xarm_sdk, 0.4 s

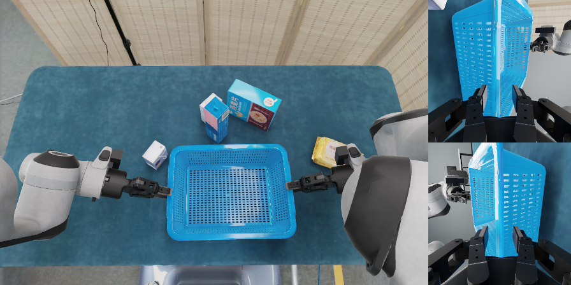R 367 -253 105, -7 93 -35, -1 -35 -93, 36. L 354 112 115, -12 -92 -38, 1 -38 92, 36. Camera 209 -27 830, 38 0 -92, -1 -100 0
right.set_servo_cartesian([367.1, -253.0, 105.3, -110.7, 2.1, 3.5])
right.set_gripper_position(358)
left.set_servo_cartesian([354.0, 111.6, 115.4, 112.4, 3.1, -6.1])
left.set_gripper_position(357)

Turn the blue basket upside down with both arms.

right.set_servo_cartesian([373.1, -249.9, 105.1, -110.6, 1.5, 2.7])
right.set_gripper_position(0)
left.set_servo_cartesian([355.9, 110.5, 106.7, 112.0, 2.4, -7.1])
left.set_gripper_position(0)
